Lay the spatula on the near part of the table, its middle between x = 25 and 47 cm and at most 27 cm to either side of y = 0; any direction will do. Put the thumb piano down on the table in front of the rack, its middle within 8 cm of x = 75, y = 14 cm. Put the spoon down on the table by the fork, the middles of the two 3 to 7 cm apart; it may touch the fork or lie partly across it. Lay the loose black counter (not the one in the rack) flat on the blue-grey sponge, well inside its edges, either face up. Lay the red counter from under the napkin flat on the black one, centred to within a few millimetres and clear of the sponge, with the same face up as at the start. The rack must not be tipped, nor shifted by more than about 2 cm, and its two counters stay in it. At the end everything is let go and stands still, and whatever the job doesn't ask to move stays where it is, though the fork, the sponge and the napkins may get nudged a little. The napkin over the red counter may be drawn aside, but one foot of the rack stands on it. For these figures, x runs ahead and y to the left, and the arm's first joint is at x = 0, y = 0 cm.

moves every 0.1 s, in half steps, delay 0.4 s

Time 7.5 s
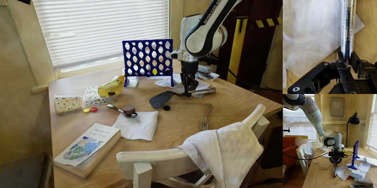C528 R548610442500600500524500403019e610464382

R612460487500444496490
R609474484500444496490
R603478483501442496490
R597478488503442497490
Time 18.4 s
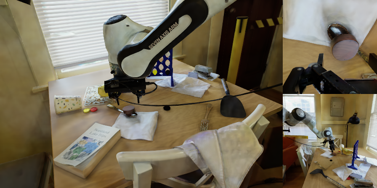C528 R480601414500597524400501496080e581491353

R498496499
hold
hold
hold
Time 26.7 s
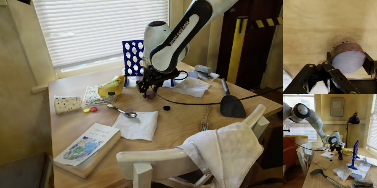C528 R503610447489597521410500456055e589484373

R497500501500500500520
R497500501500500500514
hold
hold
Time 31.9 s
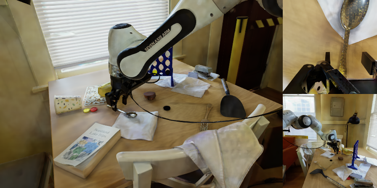C528 R468608422485598514436501423059e581501369

R504498500
R504498500
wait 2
R504506500
R504512501
R504518501
R504520501
R502522501
R499524502
R497524503
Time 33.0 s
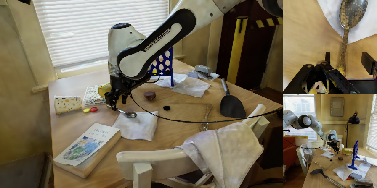C528 R468608422484598514436501423059e581501369

R497518503
R494512504
R492508503
R492506503
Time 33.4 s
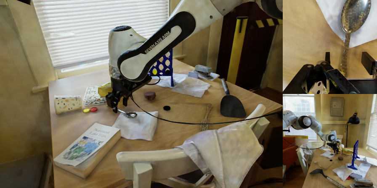C528 R469610421485598513436501423059e580502369

R492504503
R492504503
R492504503
R494504504
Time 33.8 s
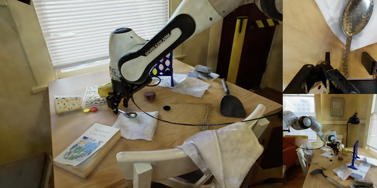C528 R469612421486598513436501423059e580503369

R497504503
R497502503
hold
hold
hold
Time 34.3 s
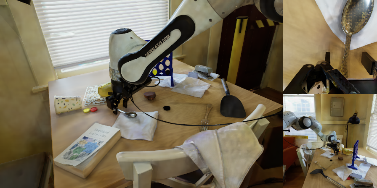C528 R468612421485598514436501423059e580504369

hold
hold
hold
hold
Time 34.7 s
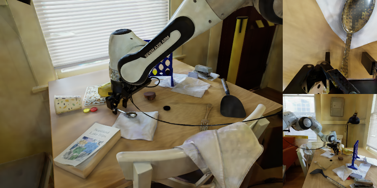C528 R468612422484598514436501423059e580504369

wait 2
R503500497498500499460
R503500497498500499460
R503500497498500499460
R503500497498500499460
R503502497498500499464
R505502498498500499474
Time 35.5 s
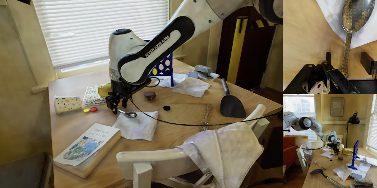C528 R467612422484598514436501423052e580504370

R505502498498500499484
R506502496498500499489
R506502496498500499489
R506502496498500499489
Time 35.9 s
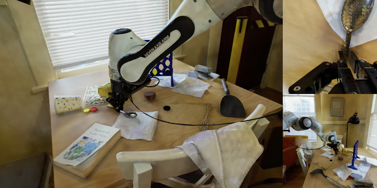C528 R467612422484598514436501423014e580504370

R506502496
R506502496
R506502496
R506502496
R505486498
R505470498
R510434495498502499490
R515398495498504499490
R538388491498514499490
R563394486498524499490
R577414482499530497490
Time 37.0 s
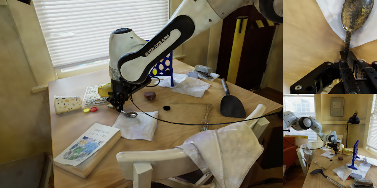C528 R468611422484598513436500424011e580503370

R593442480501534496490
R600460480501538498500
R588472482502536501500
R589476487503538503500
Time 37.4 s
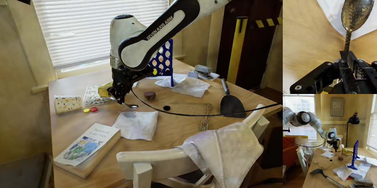C528 R472600421485598512431499428008e583493368

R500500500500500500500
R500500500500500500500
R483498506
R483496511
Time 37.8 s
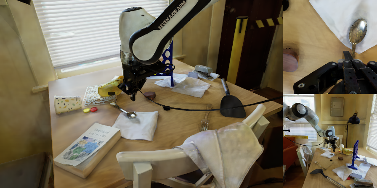C528 R486597418492599512420500441000e588481364

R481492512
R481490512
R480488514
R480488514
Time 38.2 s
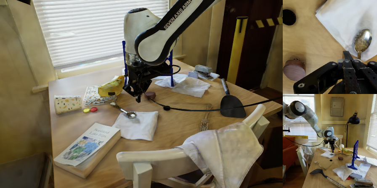C528 R490598416493599511418501443000e589478363

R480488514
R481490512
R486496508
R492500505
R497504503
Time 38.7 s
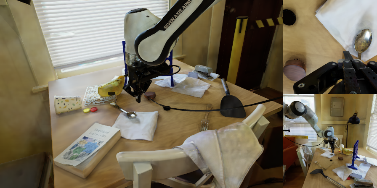C528 R489598416493599511418501443000e589478363

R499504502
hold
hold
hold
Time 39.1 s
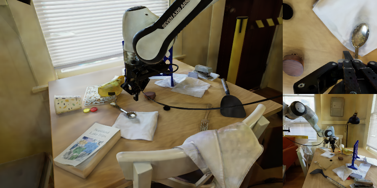C528 R487597417492599512418500443000e589479363

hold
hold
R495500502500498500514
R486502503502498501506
